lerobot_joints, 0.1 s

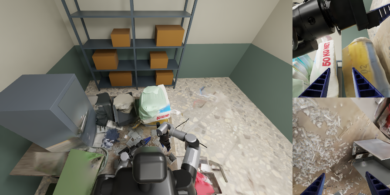R joints -76 -50 78 -81 -90 90 14, 324 -226 84, -28 -20 -94, -77 -54 34, 66. L joints 0 6 -16 -105 89 38 -95, 389 -69 204, 53 -85 0, 0 0 -100, 38. Camera -60 0 1253, 69 -4 -72, -5 -100 1
{"right_j1.pos": -76.0, "right_j2.pos": -49.8, "right_j3.pos": 77.9, "right_j4.pos": -81.0, "right_j5.pos": -90.2, "right_j6.pos": 89.5, "right_j7.pos": 14.4, "right_grip.pos": 64, "left_j1.pos": -0.4, "left_j2.pos": 5.6, "left_j3.pos": -16.5, "left_j4.pos": -104.7, "left_j5.pos": 88.9, "left_j6.pos": 37.5, "left_j7.pos": -95.1, "left_grip.pos": 37}

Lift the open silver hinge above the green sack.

{"right_j1.pos": -77.0, "right_j2.pos": -49.9, "right_j3.pos": 78.0, "right_j4.pos": -83.1, "right_j5.pos": -86.6, "right_j6.pos": 87.1, "right_j7.pos": 5.9, "right_grip.pos": 64, "left_j1.pos": -0.4, "left_j2.pos": 5.6, "left_j3.pos": -16.5, "left_j4.pos": -104.7, "left_j5.pos": 88.9, "left_j6.pos": 37.5, "left_j7.pos": -95.1, "left_grip.pos": 38}
